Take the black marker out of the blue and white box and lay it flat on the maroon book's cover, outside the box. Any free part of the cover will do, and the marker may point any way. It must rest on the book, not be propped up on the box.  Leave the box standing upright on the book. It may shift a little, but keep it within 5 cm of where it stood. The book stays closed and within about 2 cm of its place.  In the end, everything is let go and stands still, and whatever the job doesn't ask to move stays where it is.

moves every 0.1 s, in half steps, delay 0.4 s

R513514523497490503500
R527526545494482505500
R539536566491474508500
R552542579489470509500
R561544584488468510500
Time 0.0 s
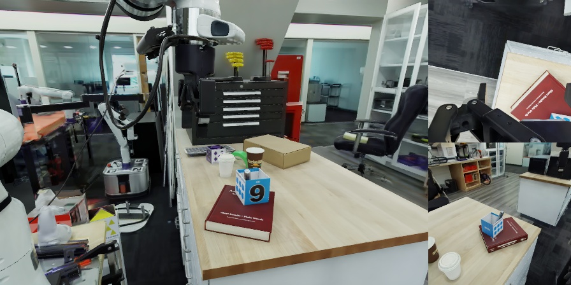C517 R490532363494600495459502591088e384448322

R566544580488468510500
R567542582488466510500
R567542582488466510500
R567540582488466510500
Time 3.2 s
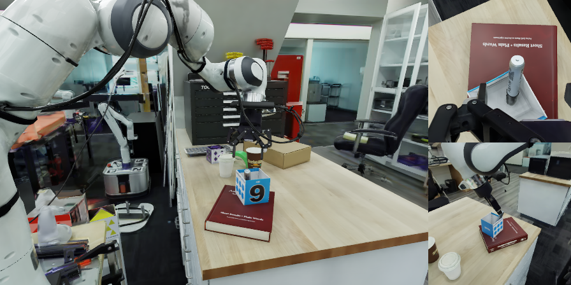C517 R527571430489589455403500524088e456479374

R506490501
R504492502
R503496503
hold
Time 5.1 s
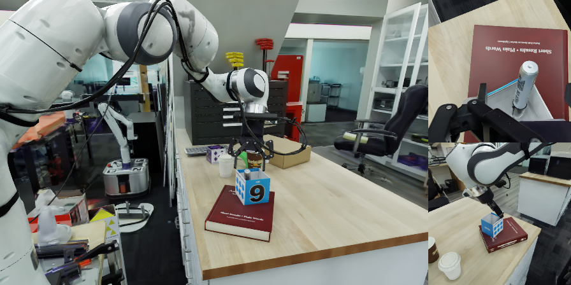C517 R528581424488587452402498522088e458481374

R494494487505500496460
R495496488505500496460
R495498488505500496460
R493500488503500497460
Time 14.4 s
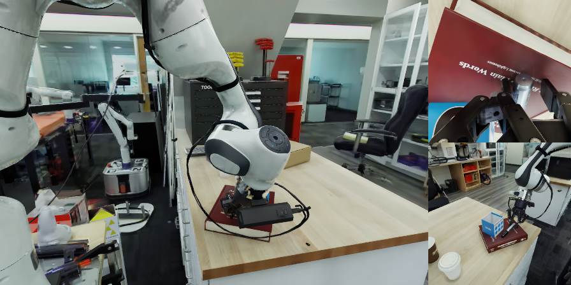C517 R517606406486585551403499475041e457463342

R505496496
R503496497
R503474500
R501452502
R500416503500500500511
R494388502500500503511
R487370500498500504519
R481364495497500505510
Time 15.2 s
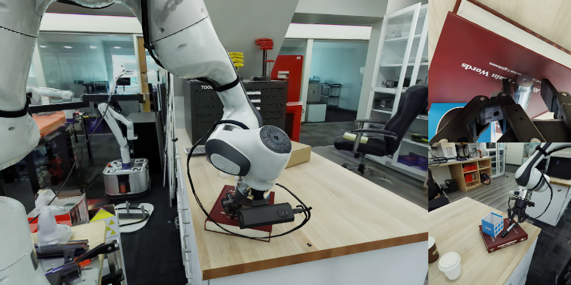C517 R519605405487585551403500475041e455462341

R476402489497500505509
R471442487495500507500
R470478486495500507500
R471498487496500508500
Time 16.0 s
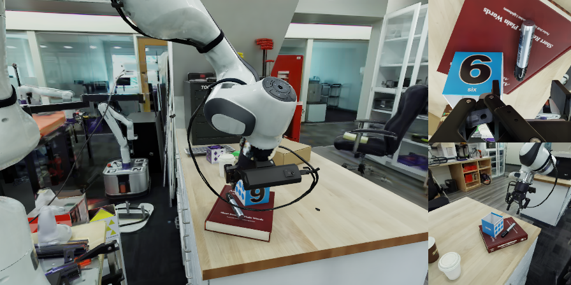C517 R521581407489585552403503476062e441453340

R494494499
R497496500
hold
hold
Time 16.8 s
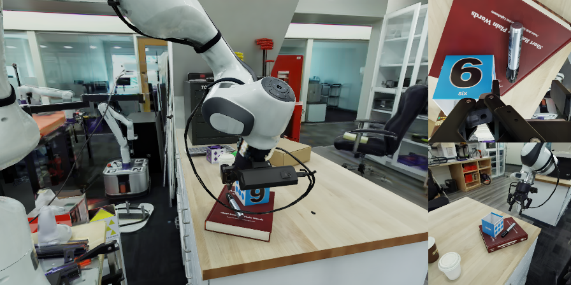C517 R518581406487585551403499476062e440452340

hold
hold
hold
hold
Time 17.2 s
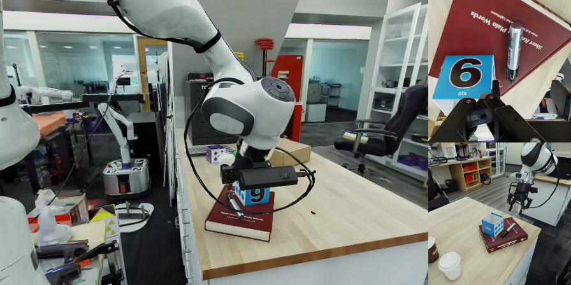C517 R518581405487585551403499476062e440452340

hold
hold
hold
hold
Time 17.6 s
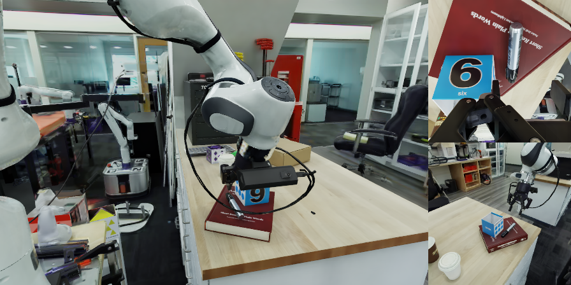C517 R518581405487585551403499476062e440452340

hold
hold
hold
hold
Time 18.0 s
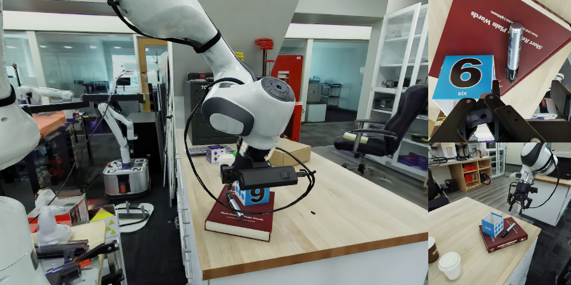C517 R518581405487585551403499476062e440452340

done
